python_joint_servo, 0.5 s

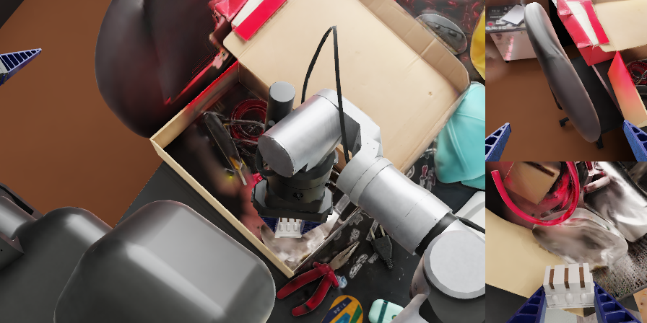R joints -89 -33 82 -93 -98 89 -41, 255 -63 138, -26 -13 -96, 50 -87 -2, 41. L joints 66 51 69 -129 126 52 135, 246 421 342, 76 -30 -57, -35 -94 3, 103. Camera 106 -77 1291, 17 12 -98, 58 -81 0
right.servo_j([-1.561, -0.574, 1.432, -1.618, -1.717, 1.547, -0.713])
right.gripper.move(0.041)
left.servo_j([1.149, 0.885, 1.202, -2.250, 2.202, 0.899, 2.361])
left.gripper.move(0.103)

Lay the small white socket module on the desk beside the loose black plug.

right.servo_j([-1.584, -0.826, 1.408, -1.786, -1.761, 1.590, -0.577])
right.gripper.move(0.029)
